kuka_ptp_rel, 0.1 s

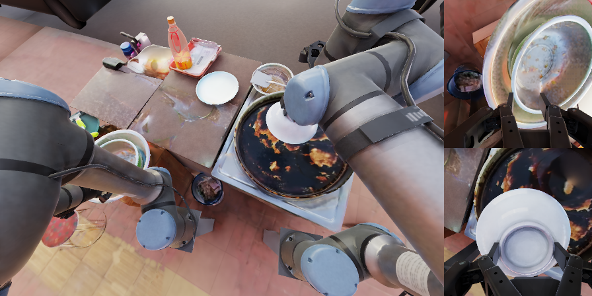R joints -61 -79 -105 -82 94 18, 425 -141 309, 3 9 -100, 19 -98 -9, 79. L joints 29 -90 -126 -236 297 -201, 119 557 132, 41 19 -89, 56 72 41, 40. Camera 76 -1 759, 39 16 -91, 19 -98 -10

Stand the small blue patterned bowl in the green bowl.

R: PTP_REL {A1 0.22, A2 -1.93, A3 0.47, A4 3.88, A5 2.58, A6 2.08}
R: GRIP(38.3)
L: GRIP(40.2)
